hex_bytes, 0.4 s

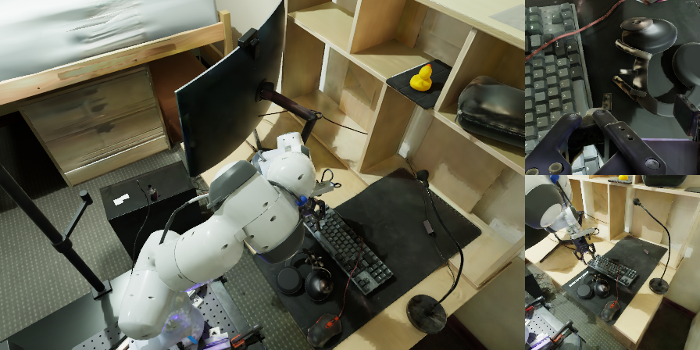R 164 1010 626, 24 77 -59, -94 3 -34, 62. Camera 1139, 0 75 66, 100 0 0

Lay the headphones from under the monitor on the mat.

83E80078B80580F8094D0
